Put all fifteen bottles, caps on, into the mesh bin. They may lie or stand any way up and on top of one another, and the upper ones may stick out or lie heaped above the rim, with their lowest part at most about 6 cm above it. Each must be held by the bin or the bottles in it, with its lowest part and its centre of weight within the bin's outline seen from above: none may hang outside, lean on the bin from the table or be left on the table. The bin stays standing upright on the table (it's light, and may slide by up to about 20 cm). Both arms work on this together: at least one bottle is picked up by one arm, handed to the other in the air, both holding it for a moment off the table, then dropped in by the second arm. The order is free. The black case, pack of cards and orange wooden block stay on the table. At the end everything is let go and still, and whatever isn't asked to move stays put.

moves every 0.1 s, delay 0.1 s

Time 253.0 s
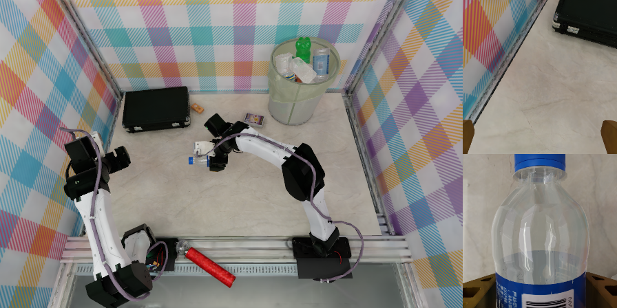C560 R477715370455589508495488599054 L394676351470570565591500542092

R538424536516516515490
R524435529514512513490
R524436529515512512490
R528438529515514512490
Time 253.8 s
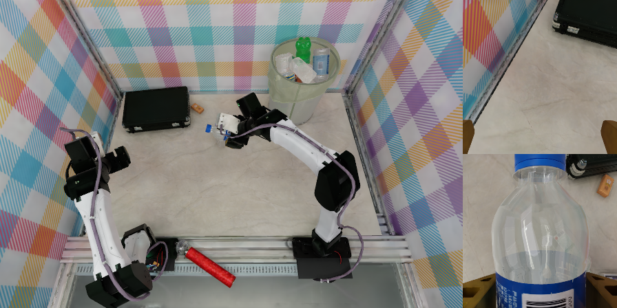C560 R493689385444575535522473594054 L394676351470570565591500542092

R537429535518517512490
R532438530516515510490
R532434530517515510490
R531431531517516511490
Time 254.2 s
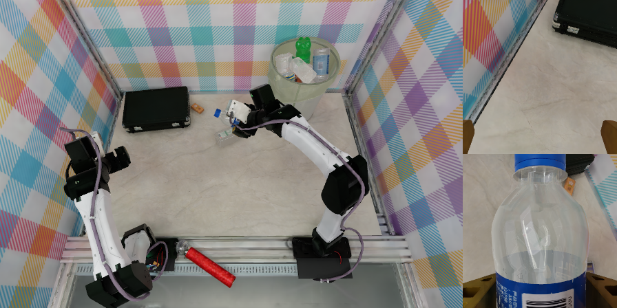C560 R501681392444569547535469588054 L394676351470570565591500542092

R527437526516513509490
R532427531519515511490
R524432523517512509490
R528424527519514510490
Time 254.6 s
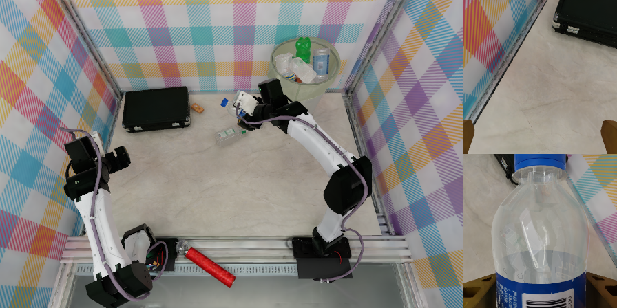C560 R507675399446564555545466583054 L394676351470570565591500542092

R523431521518511509490
R530427526519514510490
R526436520517511508490
R531427526518514510490
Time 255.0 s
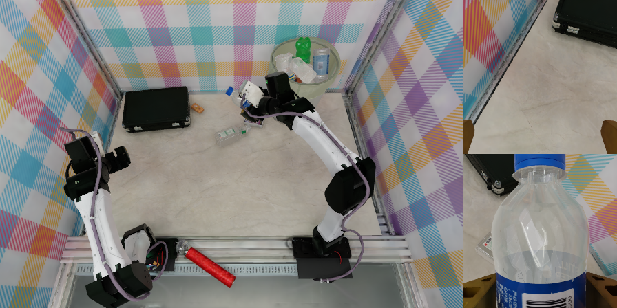C560 R511669404447558562552465578054 L394676351470570565591500542092

R525434520517512508490
R530429526518514510490
R535430530518516510490
R531436526517514509490
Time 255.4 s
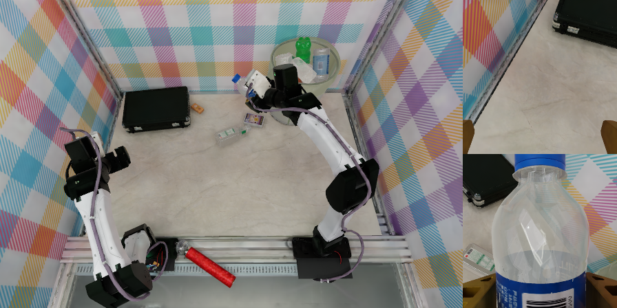C560 R515660409449551569559463571054 L394676351470570565591500542092

R534438530517515509490
R534443533516516509490
R538442538515517510490
R541442540516518511490
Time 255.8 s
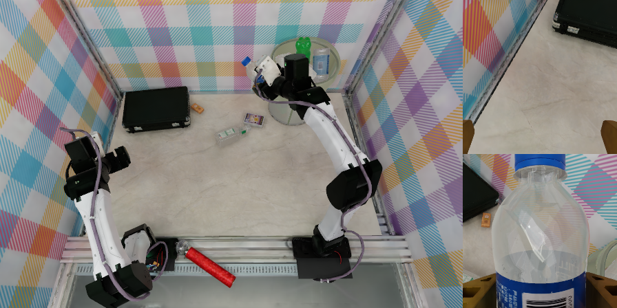C560 R522651418454542578569462561054 L394676351470570565591500542092

R534449530514515509490
R534452528513515509490
R536451529513515509490
R532454525513514508490
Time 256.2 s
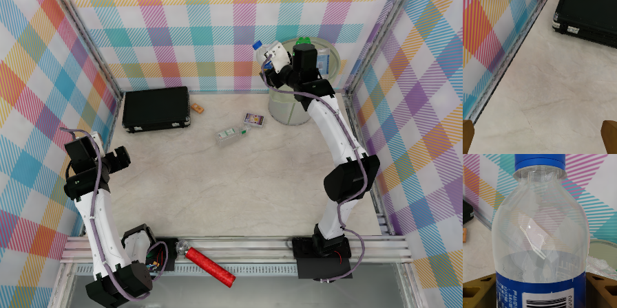C560 R529645427459536584578465552054 L394676351470570565591500542092

R538455526513515508490
R540456527512516509490
R544456531512518510490
R550459532512519511490
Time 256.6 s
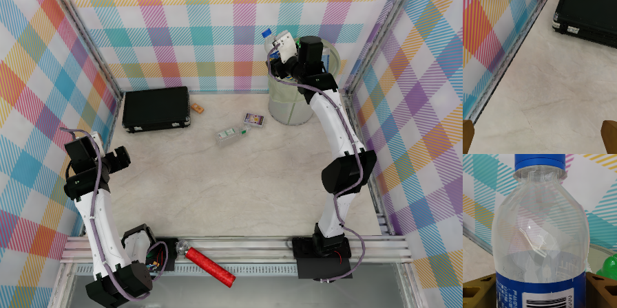C560 R537641437467530590586469541054 L394676351470570565591500542092

R552466529510519511490
R552471527510519511490
R553476523509519511490
R553479519508518510490
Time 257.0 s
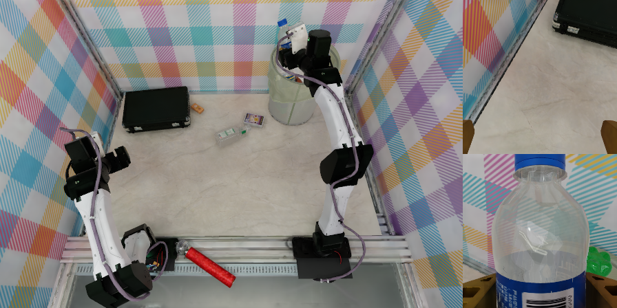C560 R549643445478528593593478529054 L394676351470570565591500542092

R553483515508518509490
R552486513507518508490
R550492510506517507490
R548503508504516506490
